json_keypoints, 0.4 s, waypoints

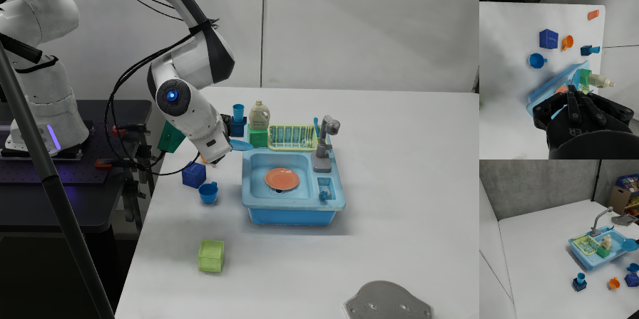R 482 -105 196, 25 61 -75, 27 70 66, 5. Camera 536 -1041 846, -2 81 -59, 100 2 0
{"arm": {"points": [452.2, -178.2, 286.5, 478.9, -113.8, 188.1, 485.7, -96.4, 204.4]}}

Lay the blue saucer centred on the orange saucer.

{"arm": {"points": [555.8, -146.1, 288.4, 576.0, -102.2, 178.1, 583.3, -86.1, 187.7]}}
